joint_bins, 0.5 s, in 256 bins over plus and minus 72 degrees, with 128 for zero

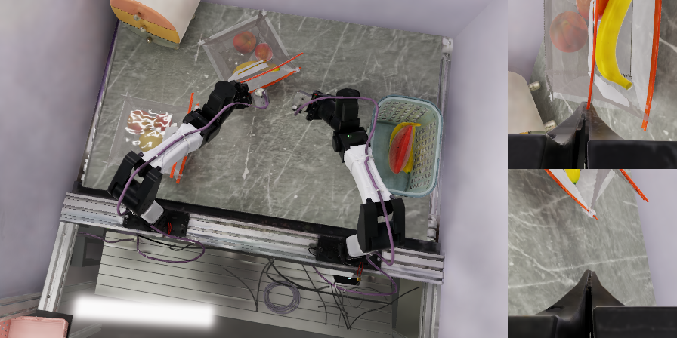R joints 18 94 63 1 -24 -62, 443 -117 163, 62 62 -48, 72 -21 66, 0. L joints -28 95 59 5 -7 49, 440 127 145, 81 -29 -50, -58 -44 -69, 2. Camera -52 -11 1371, 19 3 -98, 17 -99 0

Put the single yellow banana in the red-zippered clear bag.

127 127 128 133 135 195 0 122 130 116 148 118 134 1
